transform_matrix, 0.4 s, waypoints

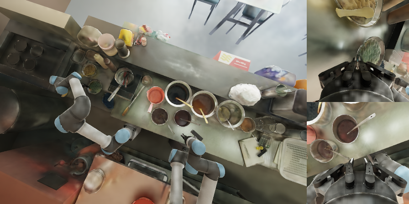R 177 -179 265, 1 2 -100, -37 -93 -2, 34. L 306 927 51, 20 -49 -85, 32 -79 53, 4. Camera 252 135 1257, 12 4 -99, 35 -94 0
right matrix: 0.927 -0.375 0.011 0.177 -0.375 -0.927 0.016 -0.179 0.004 -0.019 -1.000 0.265; gripper: 0.034
left matrix: 0.926 0.319 0.203 0.306 0.378 -0.785 -0.491 0.927 0.003 0.531 -0.847 0.051; gripper: 0.004

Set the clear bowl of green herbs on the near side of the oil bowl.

right matrix: 0.927 -0.375 0.011 0.177 -0.375 -0.927 0.016 -0.179 0.004 -0.019 -1.000 0.266
left matrix: 0.928 0.314 0.199 0.316 0.372 -0.787 -0.492 0.829 0.002 0.531 -0.847 0.165; gripper: 0.000
